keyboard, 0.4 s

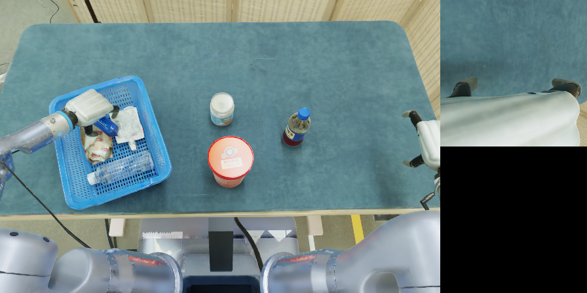R 463 667 343, -12 88 45, -6 -46 89, 104, tips -5 74 138, -12 162 141, -21 84 90, -36 87 74, -51 84 64. L -332 789 451, 10 99 -5, 63 -2 78, 59, tips 12 86 128, 30 137 148, 29 83 90, 42 89 75, 56 85 62. Camera 841, 1 90 43, 100 -1 0

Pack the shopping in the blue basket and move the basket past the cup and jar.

L> a1 r2 z12 thumb 0 -1 1 index 0 2 0
